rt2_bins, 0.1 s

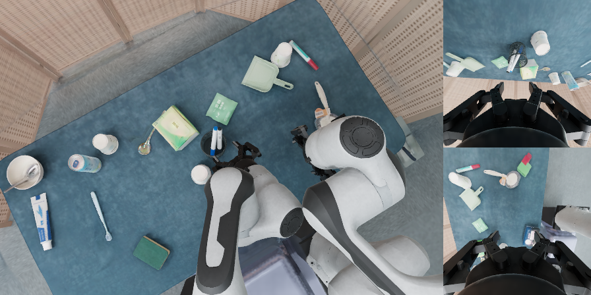R 336 -249 323, 1 0 -100, -100 -5 -1, 85. L 445 -74 243, 64 11 -76, -16 99 0, 60. Camera 368 -15 1141, 11 -6 -99, -46 -89 0

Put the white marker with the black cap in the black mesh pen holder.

1 128 128 128 128 128 128 0 128 128 128 128 128 128 75
